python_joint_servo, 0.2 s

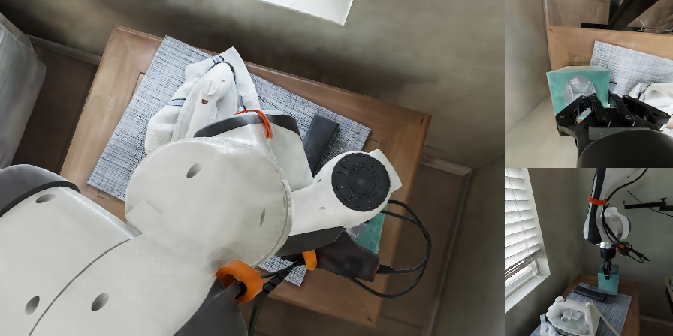R joints -2 22 -21 -146 36 164 -59, 374 -211 120, 0 3 -100, -4 100 3, 26. Camera 240 -131 1142, 17 5 -98, 28 -96 0
arm.servo_j([-0.039, 0.384, -0.368, -2.552, 0.624, 2.863, -1.021])
arm.gripper.move(0.026)

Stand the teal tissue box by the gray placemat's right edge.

arm.servo_j([-0.035, 0.416, -0.372, -2.535, 0.618, 2.895, -1.022])
arm.gripper.move(0.025)
